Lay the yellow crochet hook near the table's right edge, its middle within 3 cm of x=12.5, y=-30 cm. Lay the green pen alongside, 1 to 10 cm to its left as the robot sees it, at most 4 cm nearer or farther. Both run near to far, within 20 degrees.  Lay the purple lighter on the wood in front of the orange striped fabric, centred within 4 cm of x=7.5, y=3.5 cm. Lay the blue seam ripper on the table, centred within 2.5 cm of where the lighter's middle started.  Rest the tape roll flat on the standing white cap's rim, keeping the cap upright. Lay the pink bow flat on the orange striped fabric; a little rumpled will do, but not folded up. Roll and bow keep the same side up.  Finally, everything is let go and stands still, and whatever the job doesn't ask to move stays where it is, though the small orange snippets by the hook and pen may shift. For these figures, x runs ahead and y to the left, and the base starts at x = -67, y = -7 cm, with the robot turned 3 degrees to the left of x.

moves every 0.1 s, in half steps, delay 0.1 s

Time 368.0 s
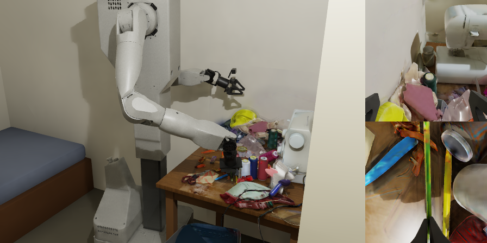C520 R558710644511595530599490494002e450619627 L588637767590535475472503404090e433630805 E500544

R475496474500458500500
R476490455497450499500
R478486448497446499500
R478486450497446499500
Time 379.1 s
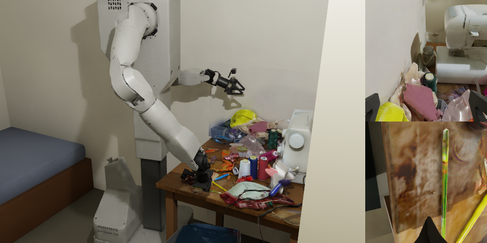C520 R527715622519590540539456581007e444586596 L588637767590535475472503404090e433630805 E500544

R497500503500500500514
hold
R497502503
hold
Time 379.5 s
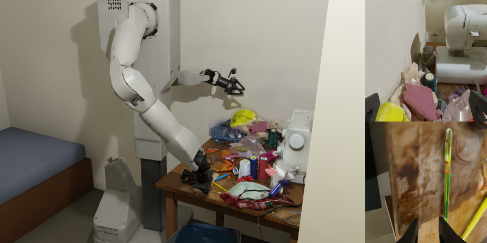C520 R527716622519590540539456581020e444586596 L588637767590535475472503404090e433630805 E500544

hold
hold
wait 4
R500480500
R500464500
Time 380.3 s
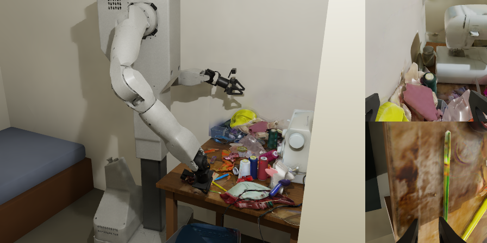C520 R527716622519590540539456581020e443585595 L588637767590535475472503404090e433630805 E500544

R511460507497506503500
R517466507490514507500
R532476522483526514500
R537488537479534519500
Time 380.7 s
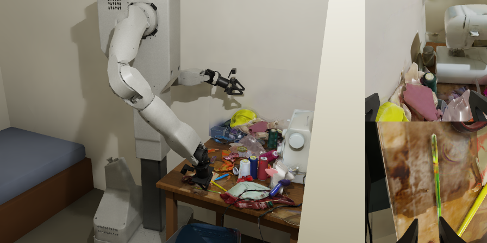C520 R528711623516594530551466579020e443585595 L588637767590535475472503404090e433630805 E500544

R541496552477538520500
R547498563477536520500
R544498560479534519500
R543500550480532517500
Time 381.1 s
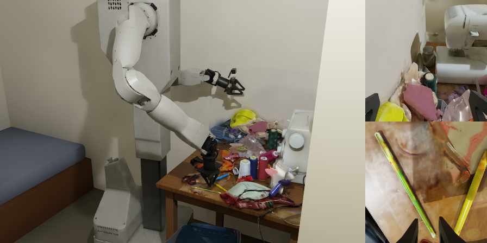C520 R534712631505599509575490566020e449590599 L588637767590535475472503404090e433630805 E500544

R539506538486524510500
R533514532492514507500
R521518514495506504500
R514518504
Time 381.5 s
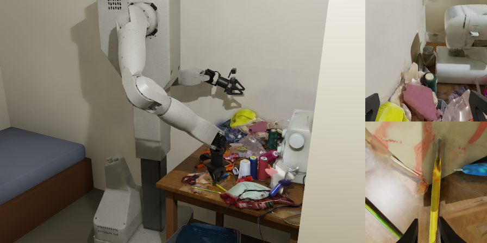C520 R541714639500600502582499557020e457597604 L588637767590535475472503404090e433630805 E500544

R507508496
R503502495
R503496497
R503496495
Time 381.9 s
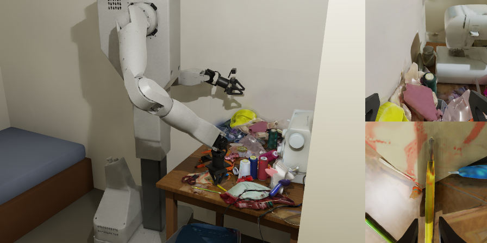C520 R541716638500600501583499556020e458598606 L588637767590535475472503404090e433630805 E500544

R502496493
R501496496
R501496497
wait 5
R499506498500504500500
R499512498501506497500
R498514501
R495512504
R495508506
R498506507
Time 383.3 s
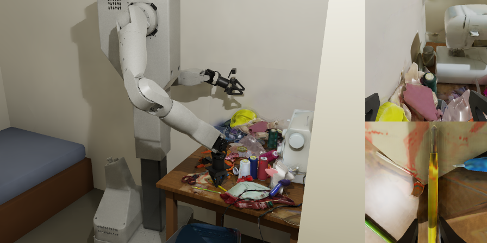C520 R542718637501600501584498555020e458599606 L588637767590535475472503404090e433630805 E500544

R497504505501500502495
R497502503501500502495
R499502504500500500494
R499500503500500500494
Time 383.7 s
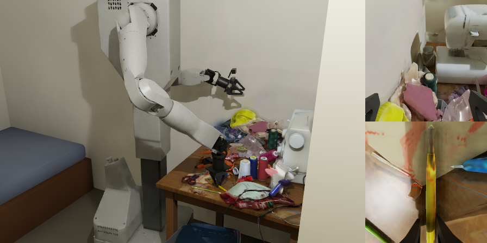C520 R542718637501600501584498554015e458599607 L588637767590535475472503404090e433630805 E500544

R497500505501500502495
R497500503501500502495
R499500503500500500495
R499500503500500500495
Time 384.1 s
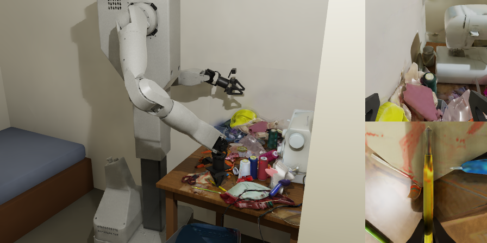C520 R542718637501600501584499554008e458599607 L588637767590535475472503404090e433630805 E500544

R498500501500500500495
R498498501500500500495
R493470498500500500507
R487440493
R491450490
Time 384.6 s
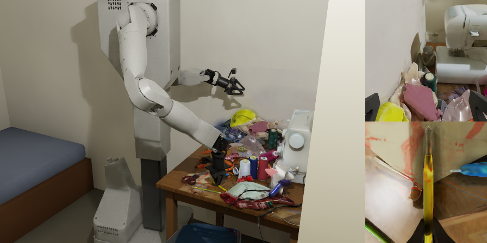C520 R540714640500600502583499555008e457598606 L588637767590535475472503404090e433630805 E500544

R500476481
R506492486
R506494498
R506494498
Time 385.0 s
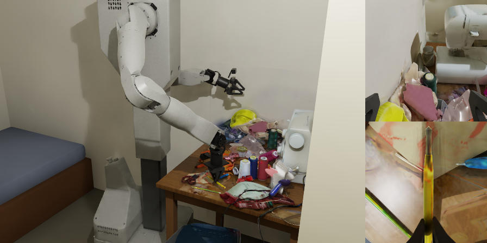C520 R539712637500600501584499554008e455595603 L588637767590535475472503404090e433630805 E500544

R506494498
R504494499
R502496499
hold
hold
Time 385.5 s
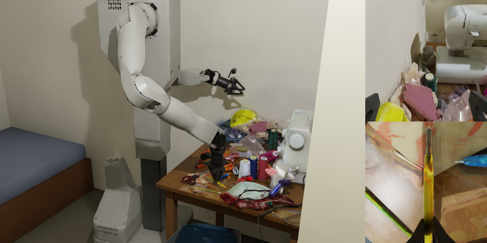C520 R540712636501600501584499554008e455595603 L588637767590535475472503404090e433630805 E500544

hold
R488498489500488500500
R478498477500476500500
R461496462500460500500
R449494443498452501500
R446494435499452503500
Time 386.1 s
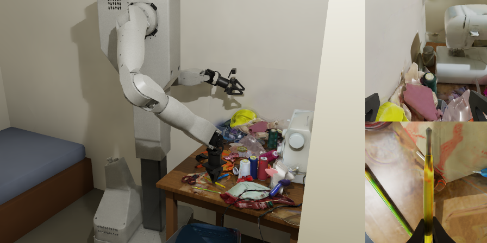C520 R534712633501600502567498575008e453591600 L588637767590535475472503404090e433630805 E500544

R451494438498454501500
R465500454498464501500
R471506467500472500500
R484518482500486500500
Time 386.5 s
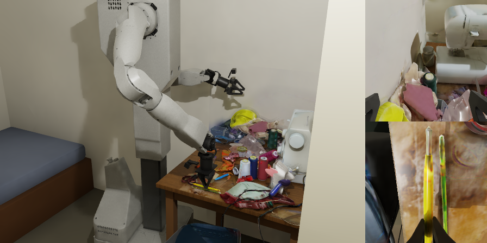C520 R526712623501600501544499590008e449586596 L588637767590535475472503404090e433630805 E500544

R491528492
R497526497
R499520504
R497514505
